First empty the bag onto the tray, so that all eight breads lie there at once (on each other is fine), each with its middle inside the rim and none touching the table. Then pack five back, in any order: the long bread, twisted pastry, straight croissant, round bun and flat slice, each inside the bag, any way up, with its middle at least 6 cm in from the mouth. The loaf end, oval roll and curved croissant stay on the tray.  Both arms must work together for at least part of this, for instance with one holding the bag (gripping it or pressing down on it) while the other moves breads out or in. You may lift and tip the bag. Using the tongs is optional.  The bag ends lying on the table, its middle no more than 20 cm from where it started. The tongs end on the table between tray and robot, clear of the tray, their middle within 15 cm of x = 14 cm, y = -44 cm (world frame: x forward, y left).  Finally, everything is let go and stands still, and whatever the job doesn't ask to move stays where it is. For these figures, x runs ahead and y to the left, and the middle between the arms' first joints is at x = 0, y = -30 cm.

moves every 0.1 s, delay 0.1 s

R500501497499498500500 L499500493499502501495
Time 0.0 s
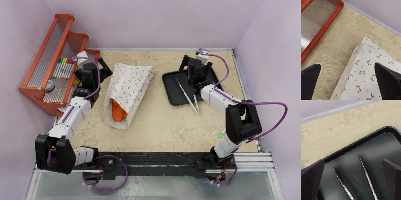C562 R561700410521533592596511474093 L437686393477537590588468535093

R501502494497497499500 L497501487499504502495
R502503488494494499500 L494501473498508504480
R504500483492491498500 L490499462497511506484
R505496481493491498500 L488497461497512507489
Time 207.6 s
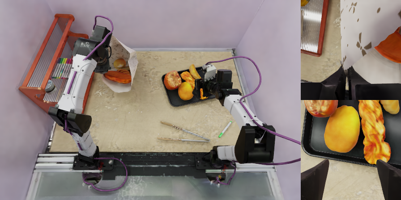C562 R572715380468566567592507538077 L447673382480585549598513517004

R509507509505492500500
R509507509505493500500
R509508506504494500500
R505506505503494501500
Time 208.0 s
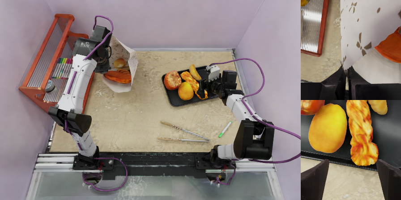C562 R577717383468565569591503540077 L447673382480585549598513517004

R502504504503494501500
R502504504502495501500
R501504503502495501500
R501505503502496502500
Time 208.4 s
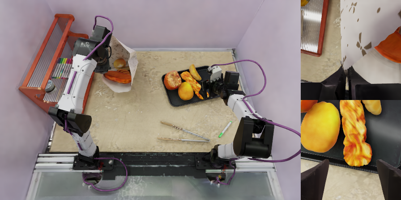C562 R580718384468564570591500542077 L447673382480585549598513517004

R501506503501496502500
R499505502501496502500
R496503501500496503500
R494501500500496503500
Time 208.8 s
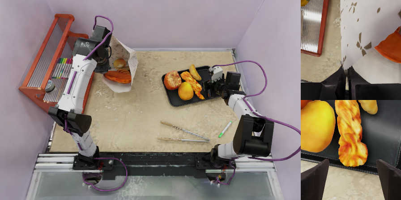C562 R582719385468563571591499542077 L447673382480585549598513517004

R493501500500496503500
R494501499500497503500
R494501499500497503500
R494501499500497503500
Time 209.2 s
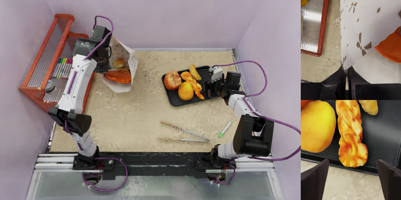C562 R581719385466562570590499544077 L447673382480585549598513517004

R496501499500498502500
R498502499
hold
hold
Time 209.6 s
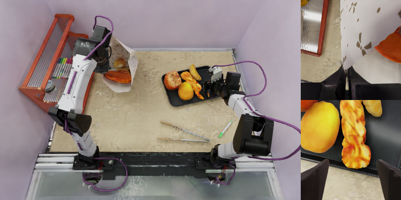C562 R580720385464562570589501545077 L447673382480585549598513517004

hold
hold
R500502501 L501503499502499500497
R501505502 L503505498503499501497
R501511504500498500500 L507513495507497501497
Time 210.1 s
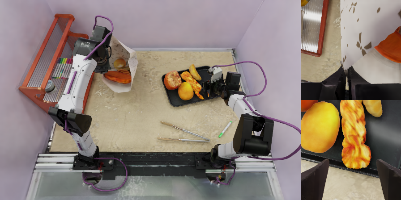C562 R580720385464562570589501545077 L447675381480586548598513517004

R501517505 L510515493513495501497
R500521506501496500500 L516523490517494502497
R500522507502496500500 L520529491520493503497
R499514508503496500500 L516522499517493502497
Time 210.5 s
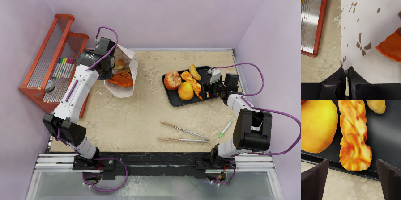C562 R580727385462563568588502547077 L450681376477579556597513521004

R499510509503497500500 L515524502517493502497
R499509509504497500500 L514526502518492502497
R499507508503498500500 L510522500516492502497
R499509506 L509523495518494503497
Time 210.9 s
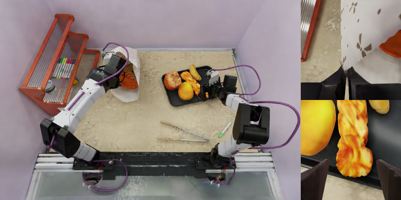C562 R580732387460562568587502550077 L455691374473570566596512527004

R498508506 L508526496519494503497
R498505505 L504521497517494503497
R497507504 L504522496518495503497
R497507504 L502524498518495503497
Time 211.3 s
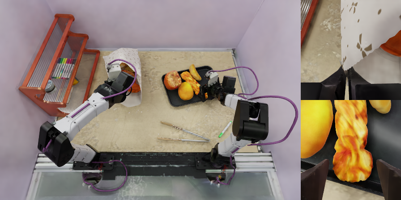C562 R581735388460561568587501550077 L458700371470562573595511530004

R496506504 L500522498517495502497
R496507504 L500518498516496502497
R495506503 L499515500515496502497
R496506503 L498513499514497502497
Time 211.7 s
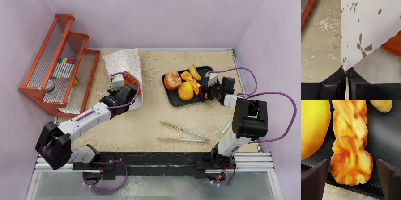C562 R581737389460561568587501550077 L459710369468552579594510532004

R496505502 L498507499512497502497
R496504502 L498504500511497502497
R495503502 L498501500510497502497
R495503502 L498501500510497502497
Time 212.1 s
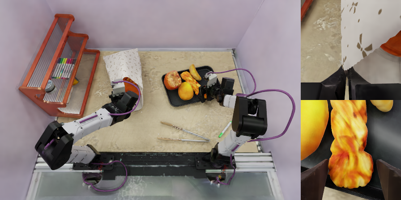C562 R581739390460561569587501550077 L459714367468547582594508532004

R495503502 L497500501510496502497
R495503502 L496500501510496503497
R495503501 L496501501509496503497
R495502501 L496501500508496503497
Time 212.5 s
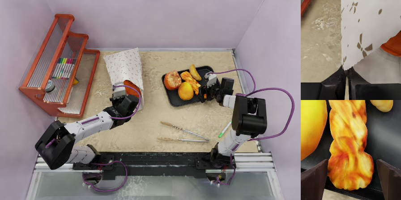C562 R581740390460561569587501550077 L460716367468543585594506532004

R494501501500499501460 L496499501507496503497
R495501501500499501460 L496497501506497503497
R494501500499499501460 L495496501505497503497
R495500500499499501460 L494497500504497503497
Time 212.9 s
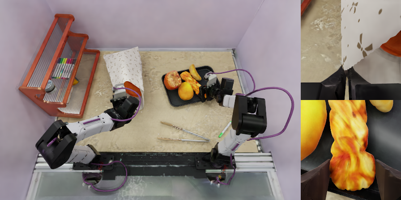C562 R581740390460560569587500550068 L460717367468541586594505533004

R495500500499499501460 L494497500504496503497
R495500500499499500460 L495497500503497503497
R496500500 L496498500502497502497
R497500500 L497499500
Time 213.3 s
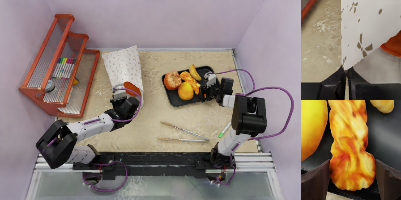C562 R580740390459560568586500551068 L459716367465538586593506535004

hold
hold
hold
hold
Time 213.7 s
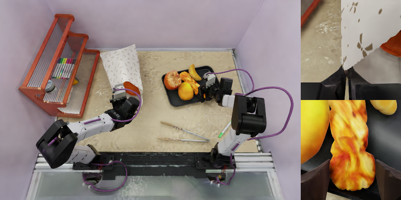C562 R579740390459561568586501551068 L458716367464537586593507536004

hold
R501496500498501499490 L501501500500501500523
R502492499496501498490 L501501500500501500523
R503483498494501496490 L501501499499501500520
R504476496492501494490 L500504498
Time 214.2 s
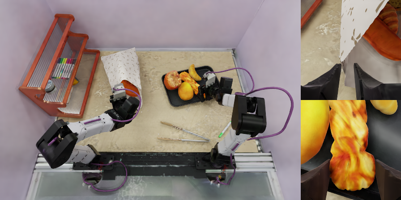C562 R579739390459563566586503551068 L459715368463535586593505537025

R509470488495501495490 L503502491497502501500
R513466481499500496490 L505500484497502501500
R518465472504500498490 L510494473497502501500
R521466466508500500490 L510487465
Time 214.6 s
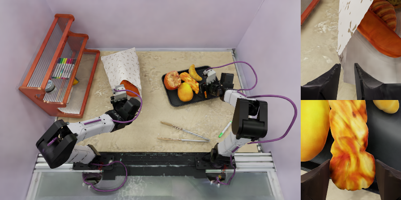C562 R580731387461568562586504550068 L461716364466536587594506535025

R517477471508500501490 L506486473
R507481467507498502490 L496482475499499501500
R497481466506497502490 L485483475497500501500
R495482467506497502490 L484483477497501501500
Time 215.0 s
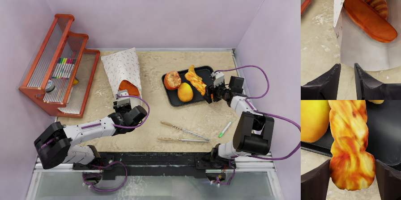C562 R584725378461564566587503549068 L463712356468538587594505533025

R492478465506498502490 L479480479496505500506
R487479465505498501490 L473482481494508501506
R482482460503499501490 L468484481492511502505
R476487459 L461490480489514503506
